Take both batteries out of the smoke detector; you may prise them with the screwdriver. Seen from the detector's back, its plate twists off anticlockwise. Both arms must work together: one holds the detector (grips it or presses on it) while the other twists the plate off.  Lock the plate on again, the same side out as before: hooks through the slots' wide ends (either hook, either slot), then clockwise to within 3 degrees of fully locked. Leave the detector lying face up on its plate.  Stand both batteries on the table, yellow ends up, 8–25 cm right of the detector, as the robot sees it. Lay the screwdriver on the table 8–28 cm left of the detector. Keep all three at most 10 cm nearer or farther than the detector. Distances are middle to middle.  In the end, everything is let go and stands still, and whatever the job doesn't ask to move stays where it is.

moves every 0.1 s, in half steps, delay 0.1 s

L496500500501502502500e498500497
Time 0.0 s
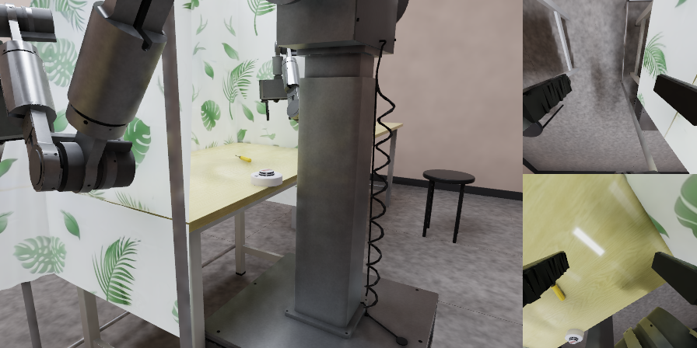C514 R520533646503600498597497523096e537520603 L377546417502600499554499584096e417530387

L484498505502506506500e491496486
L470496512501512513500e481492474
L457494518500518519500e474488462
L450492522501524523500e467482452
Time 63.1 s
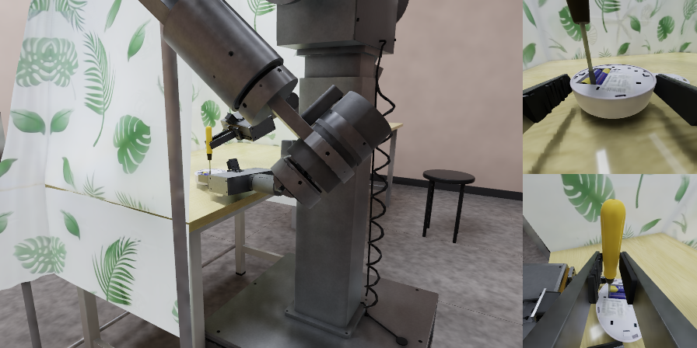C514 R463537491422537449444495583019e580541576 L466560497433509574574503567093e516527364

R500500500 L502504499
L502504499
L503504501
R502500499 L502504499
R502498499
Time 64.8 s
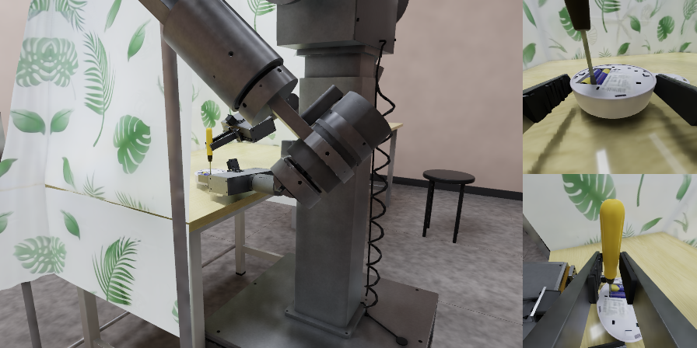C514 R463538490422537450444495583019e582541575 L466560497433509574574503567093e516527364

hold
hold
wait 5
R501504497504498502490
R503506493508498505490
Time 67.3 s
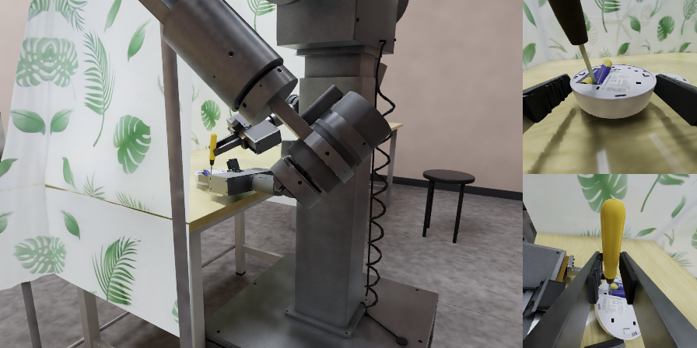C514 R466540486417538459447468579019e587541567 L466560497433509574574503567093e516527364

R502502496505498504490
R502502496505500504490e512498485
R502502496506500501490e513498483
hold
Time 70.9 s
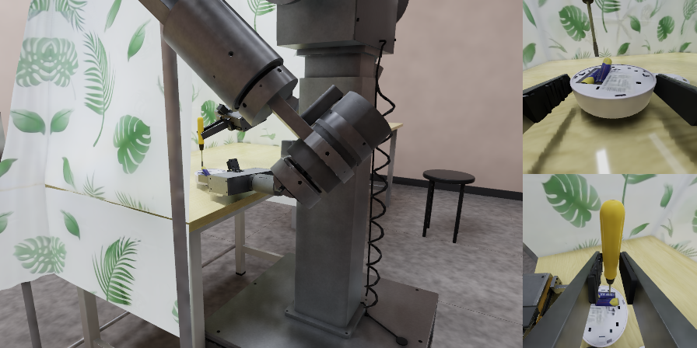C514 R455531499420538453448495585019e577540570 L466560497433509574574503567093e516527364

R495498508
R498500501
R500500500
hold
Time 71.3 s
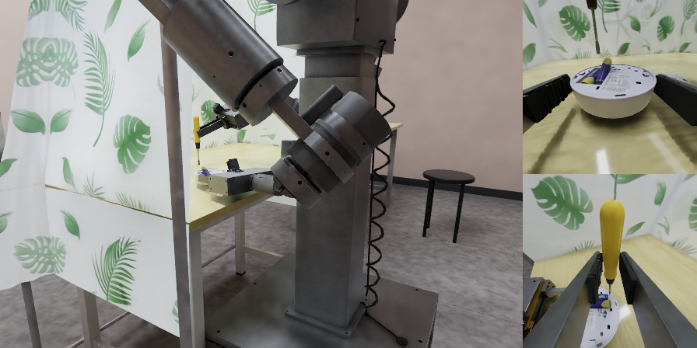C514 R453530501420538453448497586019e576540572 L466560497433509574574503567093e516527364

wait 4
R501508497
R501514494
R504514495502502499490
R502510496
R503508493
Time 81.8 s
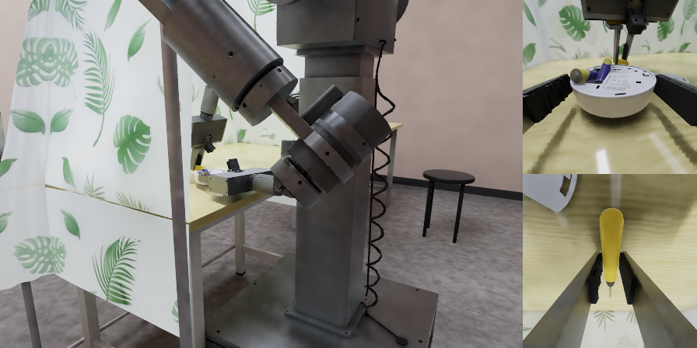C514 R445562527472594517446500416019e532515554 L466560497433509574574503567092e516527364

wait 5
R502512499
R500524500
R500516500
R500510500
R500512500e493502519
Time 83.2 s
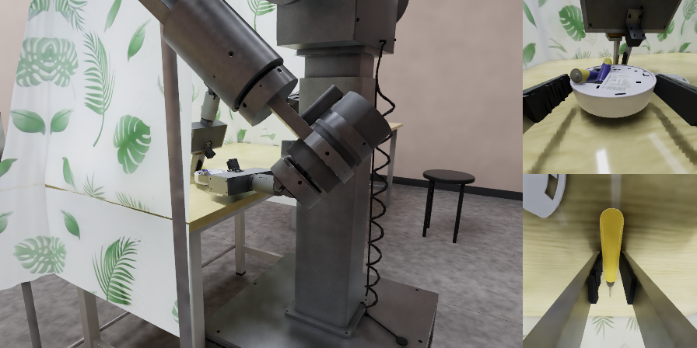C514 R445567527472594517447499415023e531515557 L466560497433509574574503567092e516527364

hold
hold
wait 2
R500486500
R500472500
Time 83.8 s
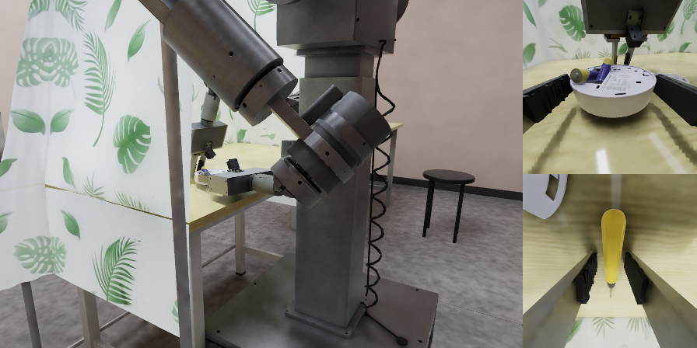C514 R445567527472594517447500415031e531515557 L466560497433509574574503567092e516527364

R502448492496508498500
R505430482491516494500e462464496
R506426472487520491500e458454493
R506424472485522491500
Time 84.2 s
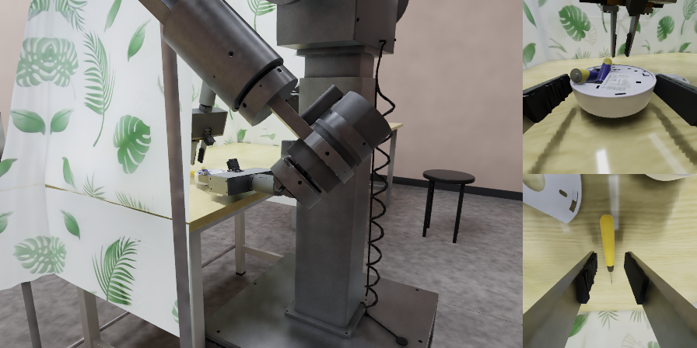C514 R447555525477596515440498420031e526510556 L466560497433509574574503567092e516527364

R503458482491512494500
R498490497
hold
hold
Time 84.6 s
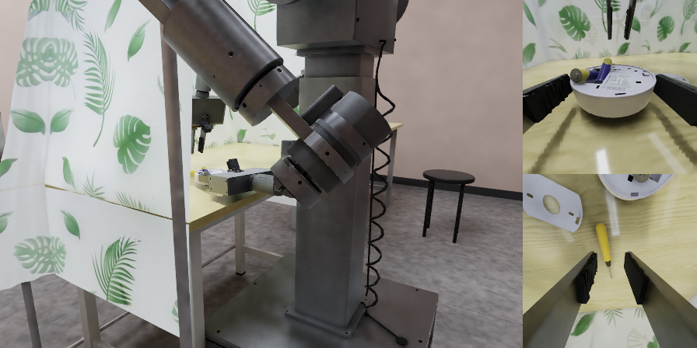C514 R447548522482598512434497425031e522505554 L466560497433509574574503567092e516527364

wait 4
R502500492498502501500e500500500
R502500470496502500500e494494499
R506498446493502500500e487486499
R513498430490506499500e483480499
R520500423488510496500e480476498
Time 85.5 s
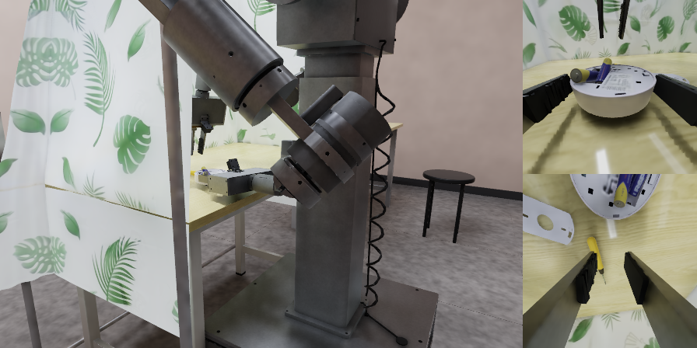C514 R449548513483598507432493427031e521503553 L466560497433509574574503567092e516527364

R527502426489512493500e479472497
R531506433490514492500e477472498
R532508442492516491500e477470498
R529508456496518490500e479470497
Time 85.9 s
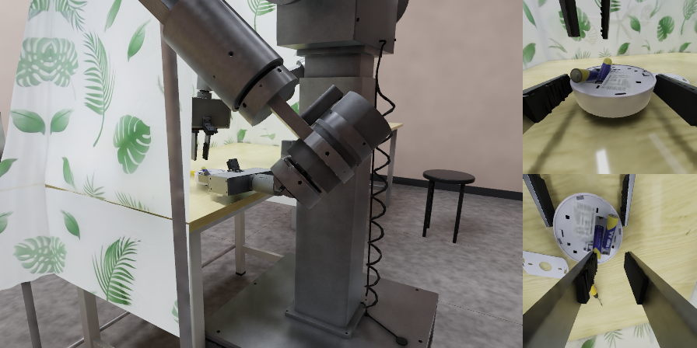C514 R455549497489599499424491436031e516497553 L466560497433509574574503567092e516527364

R525506468496516490500e483474496
R518506479497512492500e487482499
R510504489500508496500e492488498
R502500496e497494499
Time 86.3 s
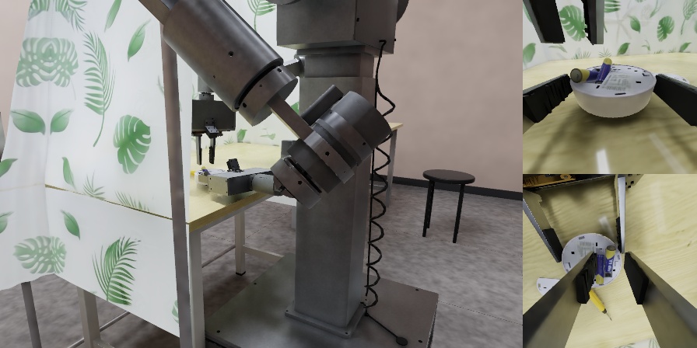C514 R460550490495600498417495445031e513493553 L466560497433509574574503567092e516527364

hold
hold
hold
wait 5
L502504499500500500514
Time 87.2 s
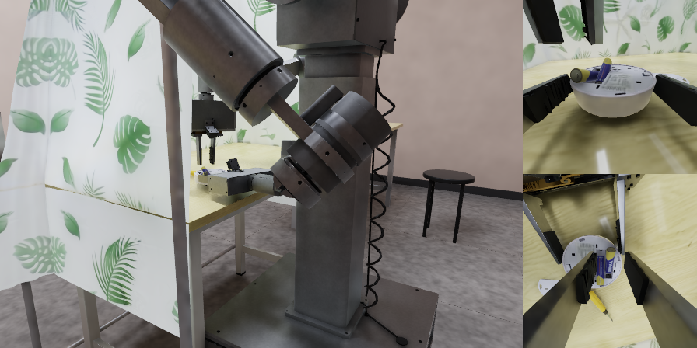C514 R460550490496600498416495446031e513492553 L466560497433509574574503567092e516527364

hold
hold
hold
hold
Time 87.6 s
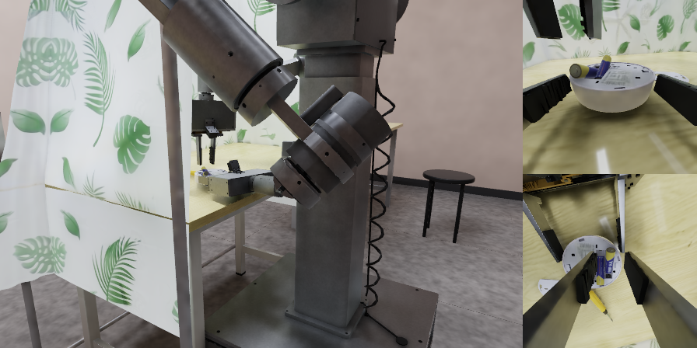C514 R460550490496600498416495446031e513492553 L466561497433509574574503567096e515527364

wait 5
L498500501e498500501
L495502503502500496500e497502502
L493504504504500495500e495504503
L497502502e497502502
hold
hold
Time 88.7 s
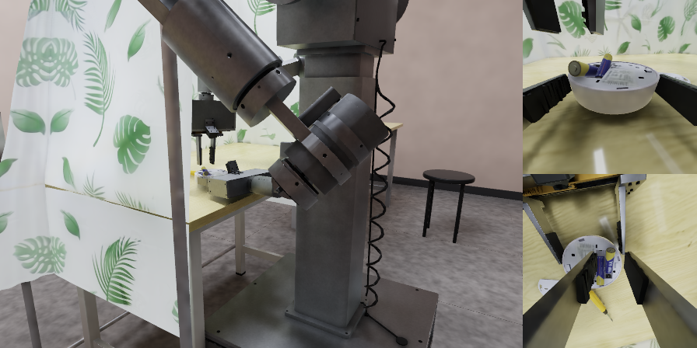C514 R460550490496600498416495446031e513492553 L465562497433509574574500567096e515527364

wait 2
L500500500500500500482
L500500500500500500482
L500500500500500500486
L500500500500500500486
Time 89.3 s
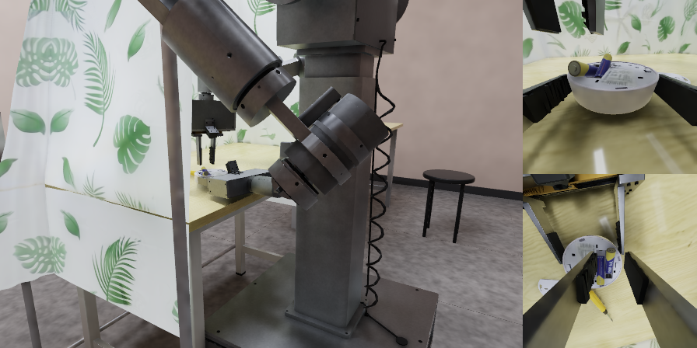C514 R460550490496600498416495446031e513492553 L465562497433509574574500567094e515527364

L500500500500500500486
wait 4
R498512501500506500494
R497524499500512500494
R497524499500512500500
R500524500e518516487
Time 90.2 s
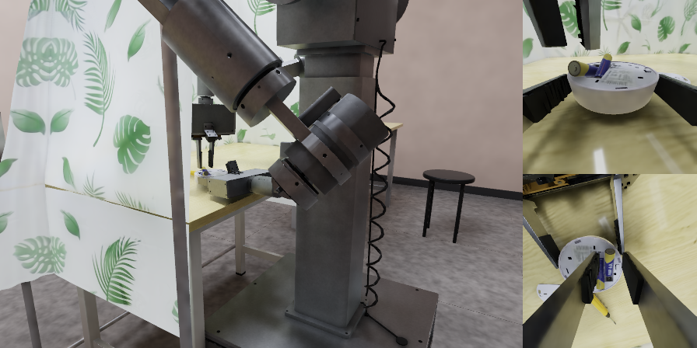C514 R460553490495600498413495450025e514493552 L465562497433509574574500567094e515527364

R500526500e519518486
R503518498
R503510501
R500510500
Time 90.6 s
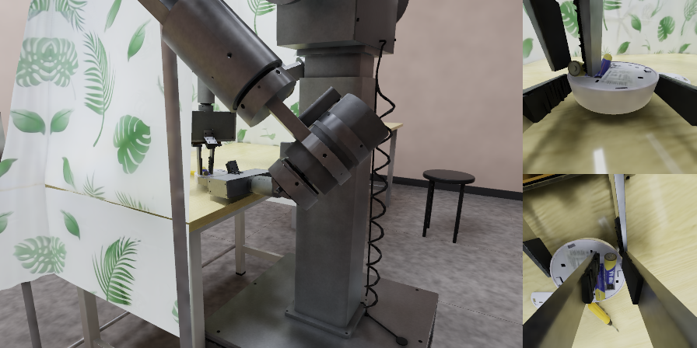C514 R460558490495600498412495452025e516496550 L465562497433509574574500567094e515527364

R500508500500500500484
R500502500499500498484
hold
hold
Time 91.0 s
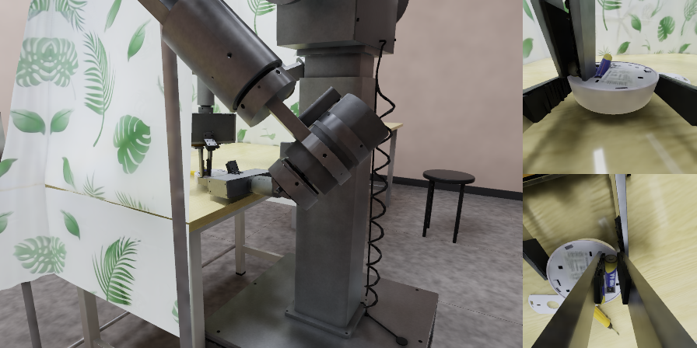C514 R460559490496600498412495452013e516496550 L465562497433509574574500567094e515527364

hold
R500500500500498500507
R500494500
R500488500
R500478500
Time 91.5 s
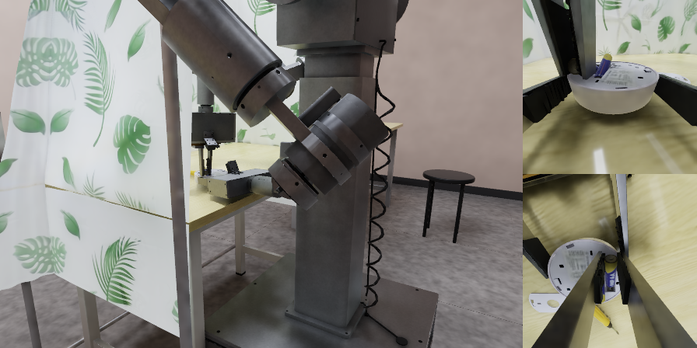C514 R460558490496600498413495451013e516496551 L465562497433509574574500567094e515527364

R500470500
R501462509496510505500
R503454519492518510500e510530527
R503458527490520511500e516538533
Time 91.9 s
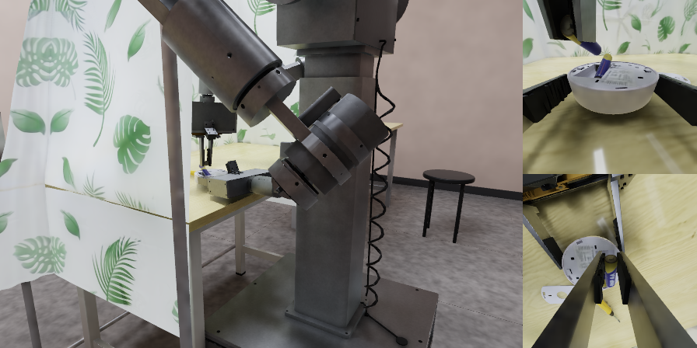C514 R460550491493600496411492456013e515496553 L465562497433509574574500567094e515527364

R503462524488524510500
R502480515493514507500
R500498504
hold
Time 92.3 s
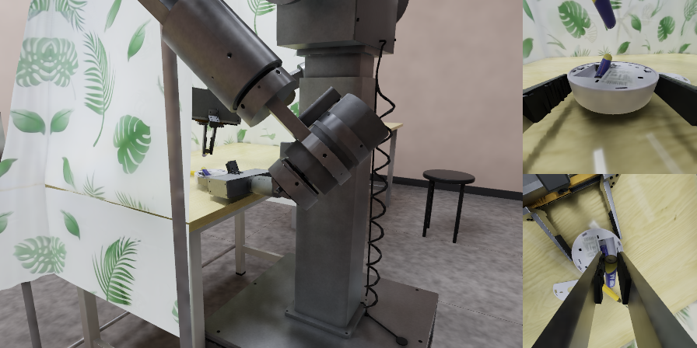C514 R461544495486599491407484468013e518502558 L465562497433509574574500567094e515527364

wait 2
R498502497498502501500e502504499
R493504485493510504500e511512495
R487506472484518508500e524524490
R483506461476528510500e536536487
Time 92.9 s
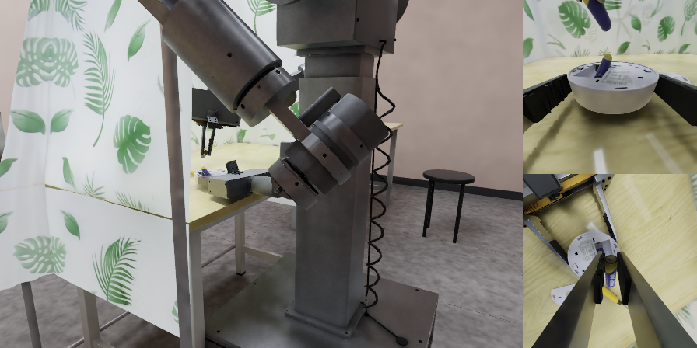C514 R459544493483598487406480474013e520505557 L465562497433509574574500567094e515527364

R478506457470538512500e549544481
R468504461464546513500e562550478
R461500472459554514500e574554475
R457498492456562513500e583554471
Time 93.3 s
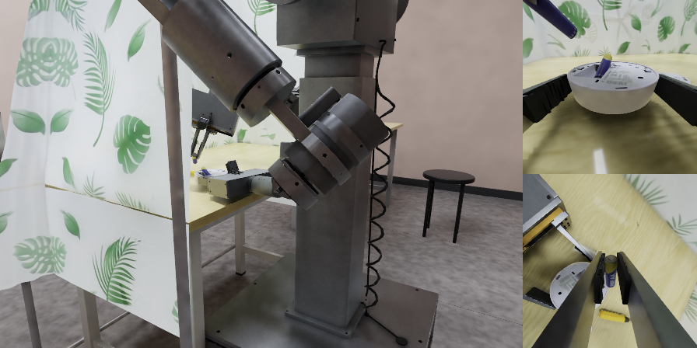C514 R452544484465589472406467513013e532514553 L465562497433509574574500567094e515527364

R457498518454568513500e595552471
R457500551454572513500e604548470
R462508586456578513500e612542467
R476518619458580512500e617534469
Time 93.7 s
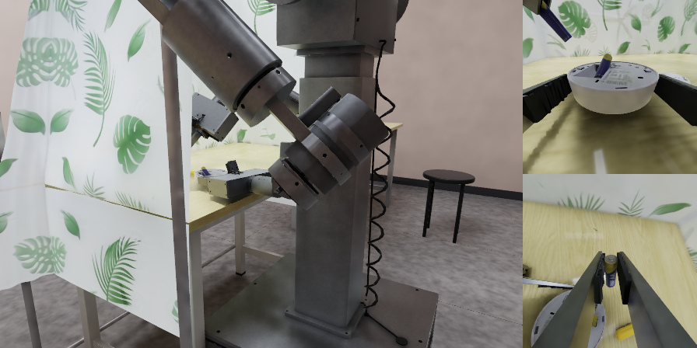C514 R440543492437572470434472570013e553525547 L465562497433509574574500567094e515527364

R496528647462578515500e620526469
R517536674469576515500e623518470
R543542685474572514500e618508473
R568544691482568516500e619500475
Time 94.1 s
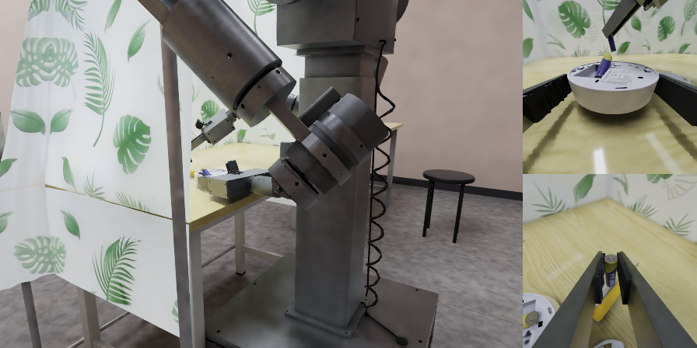C514 R440547528418557497491492599013e579530540 L465562497433509574574500567094e515527364

R585540683491560515500e611492477
R598532670495552515500e600486479
R602522651500542514500e594482484
R603516629505534511500e583480485
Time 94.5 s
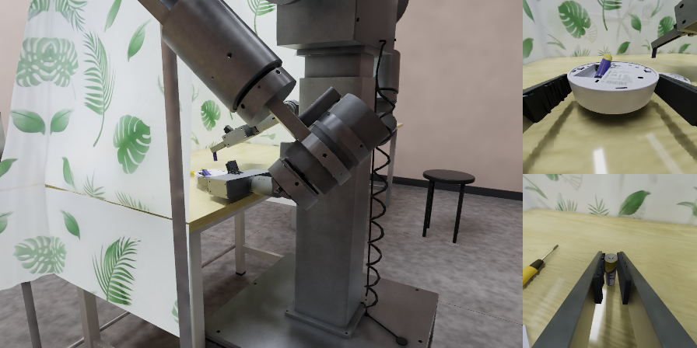C514 R458553568417546531535501594013e602528535 L465562497433509574574500567094e515527364

R591508603506526510500e568480488
R577504577507518507500e556482491
R556502555505512504500e539486494
R531500530502506503500e521492496
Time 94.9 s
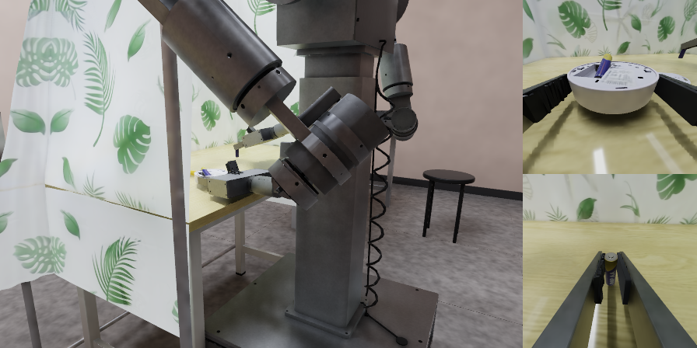C514 R476554589421537548552500586013e615524533 L465562497433509574574500567094e515527364

R511500510e509496499
hold
hold
hold
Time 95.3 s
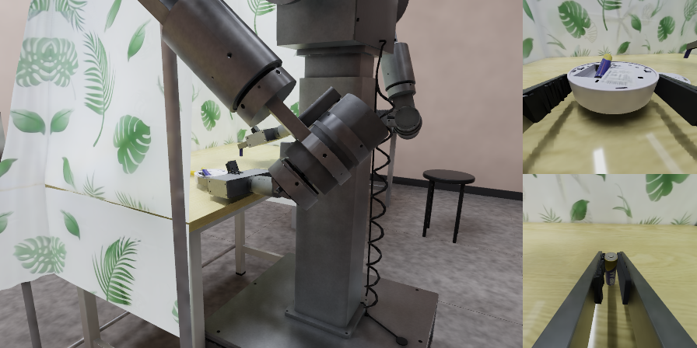C514 R479554591421536550553500585013e618523532 L465562497433509574574500567094e515527364

hold
R500508500
R500516500
R500516500
R500514500
R500510500e503510517
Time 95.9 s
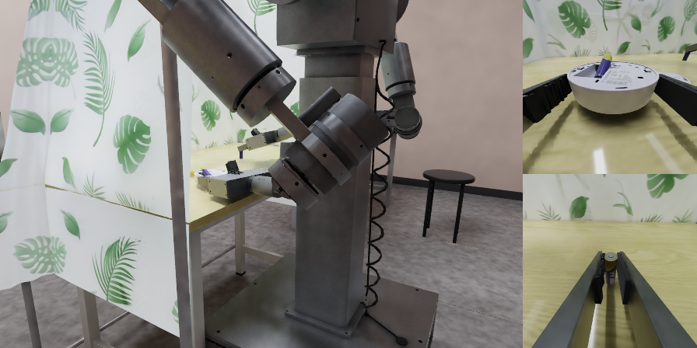C514 R479557591421536550553500585013e617523532 L465562497433509574574500567094e515527364

R500506500e506512520
hold
R500502500
R500502500500500500515
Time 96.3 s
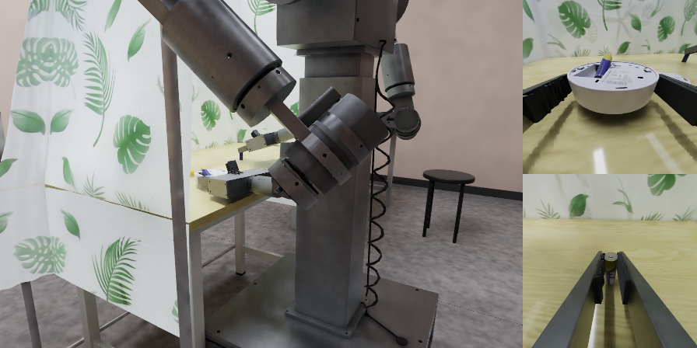C514 R479558591421536550553500585013e618524535 L465562497433509574574500567094e515527364

R500500500500500500515
hold
hold
hold
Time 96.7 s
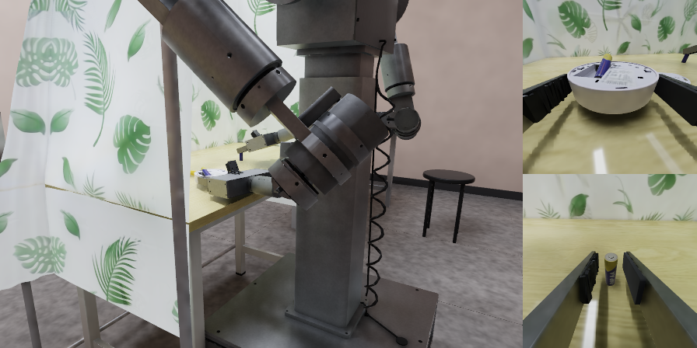C514 R479558591421536550553500585028e618524535 L465562497433509574574500567094e515527364

hold
R505490497
R512480493
R520468487e525500510
R525458484e531498511
R512454490
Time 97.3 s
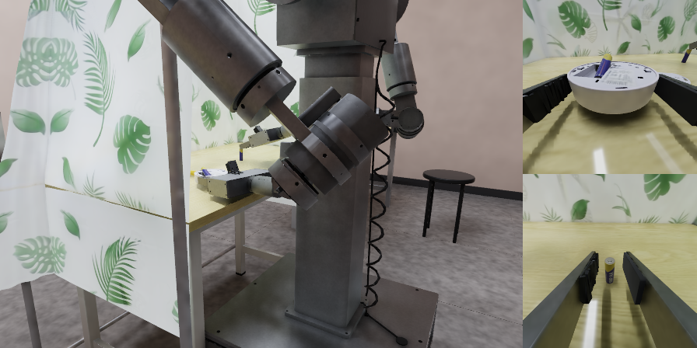C514 R482553589421536550553500585028e621524535 L465562497433509574574500567094e515527364

R502456496
R500474500
R500494500
hold
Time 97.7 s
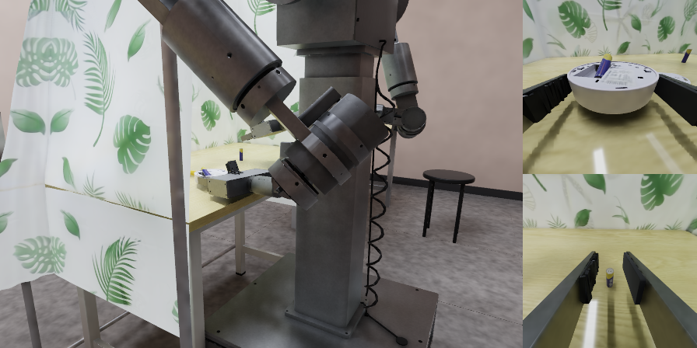C514 R483546589421536550553500585028e623524536 L465562497433509574574500567094e515527364

hold
R493502493496500500500e493502500
R474506469486498504500e479508501
R448510440474496507500e460516504
R425512410460496508500e440522507
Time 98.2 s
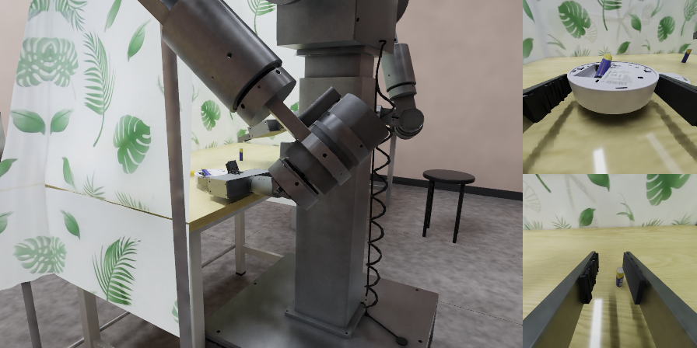C514 R479547584420539546552508585028e620525536 L465562497433509574574500567094e515527364

R408510381450492508500e424526510
R398502349445486506500e410526514
R396494324441484504500e395522517
R403484306441480497500e382518520
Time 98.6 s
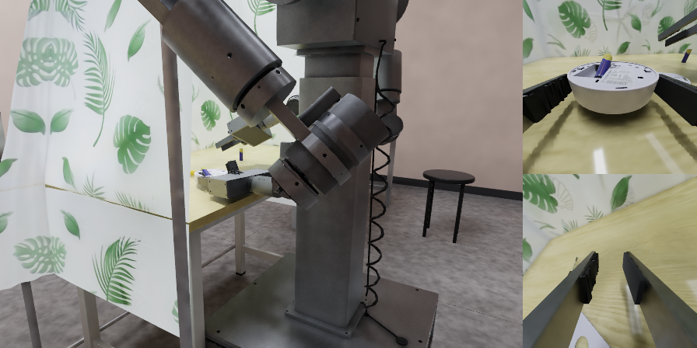C514 R459550554416549521545544578028e602530539 L465562497433509574574500567094e515527364

R417478293443476489500e369510525
R439478290449474480500e362500528
R463478303458472474500e358488530
R489488329470476467500e360476534
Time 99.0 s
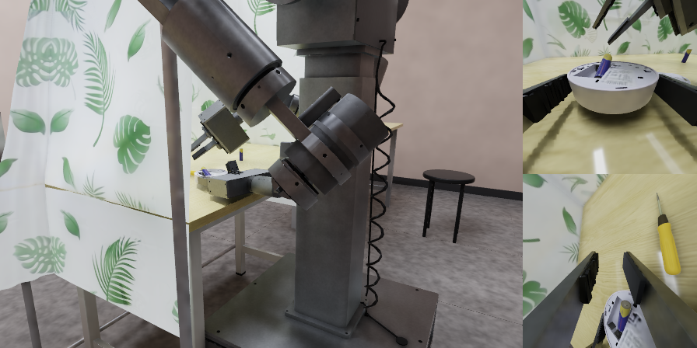C514 R445548507423562482541568561028e574531545 L465562497433509574574500567093e515527364

R511498363482480460500e359464535
R524508402491484456500e364452536
R529516449503490456500e373442538
R528516492513498456500e381434537
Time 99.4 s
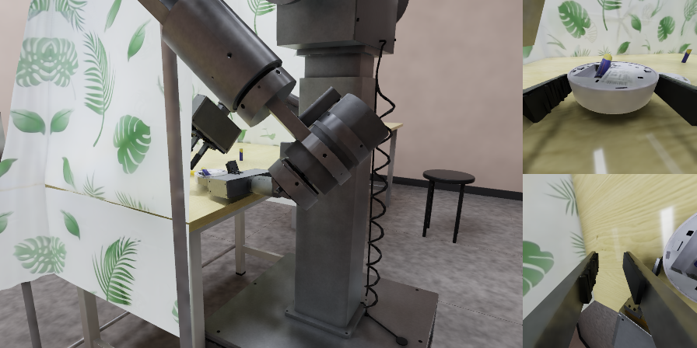C514 R449550480452580464555560558028e544523552 L465562497433509574574500567093e515527364

R523512526518504458500e392426535
R518504550521510463500e404424532
R510494569525516468500e418424528
R505486575525518472500e431428525
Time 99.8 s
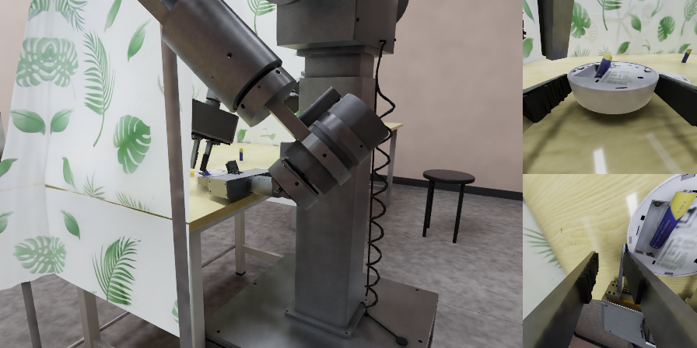C514 R456553487479595478573530561028e522507560 L465562497433509574574500567093e515527364

R500480571523518476500e443434519
R497476563518518484500e457446515
R498478546512514490500e472462513
R498488527507506493500e483476506
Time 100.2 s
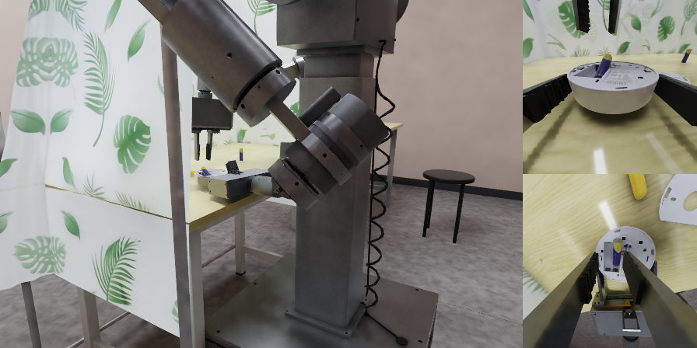C514 R457549501494600495584508553028e511495564 L465562497433509574574500567093e515527364

R498496508e494490502
hold
hold
hold
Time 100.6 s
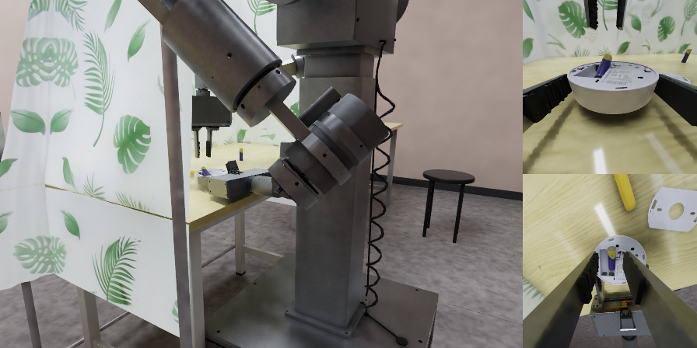C514 R457548504496600497585505552028e509492565 L465562497433509574574500567093e515527364

hold
R500512500
R500524500
R500528500501502502500
R500526500e522526479
R502526499e523526476
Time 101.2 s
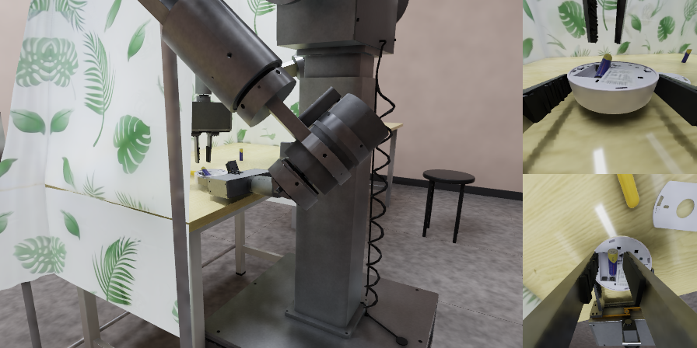C514 R456552504495600498586505551028e511495564 L465562497433509574574500567093e515527364

R506528494
R503522501
R501514502
R500512500
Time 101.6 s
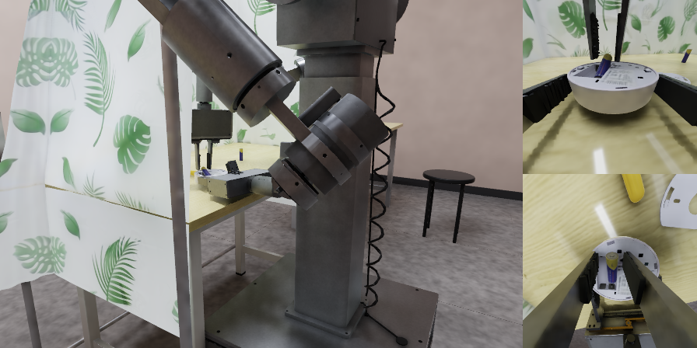C514 R457557503495600498586505551028e514498562 L465562497433509574574500567093e515527364

R500508500502500499482e509506487
R501502502502500499482e507506489
R501500497497500499495
R500500500
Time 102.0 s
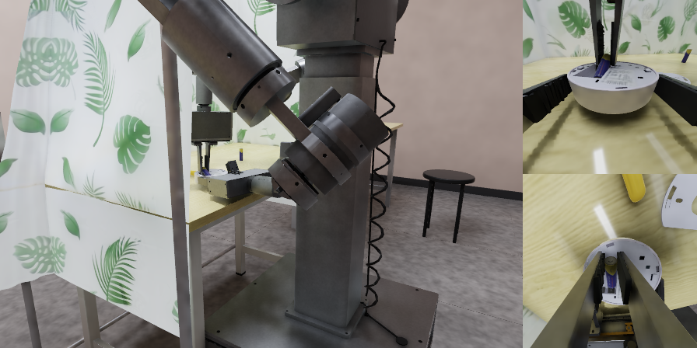C514 R456559504496600498586505551014e515499560 L465562497433509574574500567093e515527364

hold
hold
R500494500500500500506
R500488500
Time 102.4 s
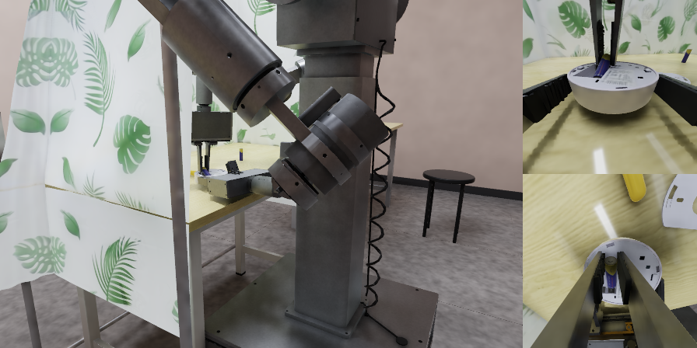C514 R457558504496600498586505551014e515499561 L465562497433509574574500567093e515527364

R499478498
R499470498
R503456512508500505500
R506444525515500509500
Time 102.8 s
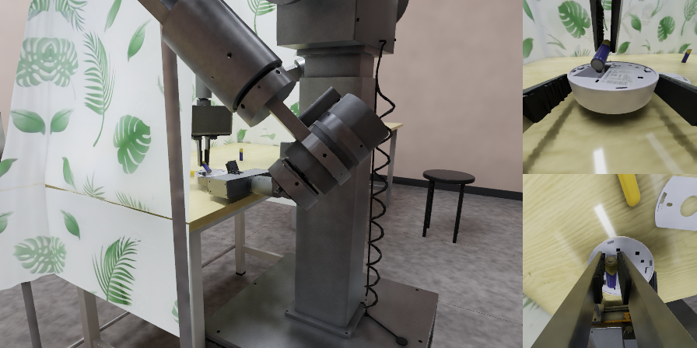C514 R457553504495600499586504551013e514498560 L465562497433509574574500567093e515527364

R505452527523502514500
R505462530528504515500e504494476
R508464531531502516500e508498471
R510464527530502517500
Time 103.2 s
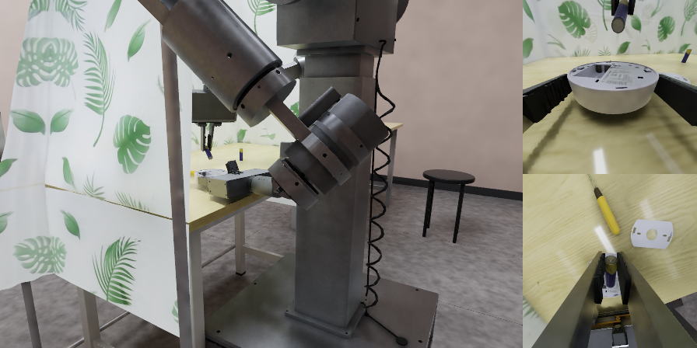C514 R458543511485597519587503550013e513495558 L465562497433509574574500567093e515527364

R506464529530502517500
R508464531530502517500
R509464530530502517500e513506473
R507462526530502517500e519510467
